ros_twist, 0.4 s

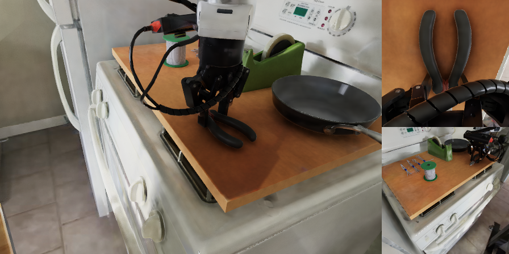R 489 -77 75, 0 0 -100, -100 6 0, 46. Camera 175 -368 336, 55 62 -56, 77 -64 5

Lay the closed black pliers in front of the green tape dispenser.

twist: {linear: {x: 0.033, y: 0.083, z: 0.052}, angular: {x: 0.00, y: 0.00, z: 0.00}}
gripper: {position: 0.006}
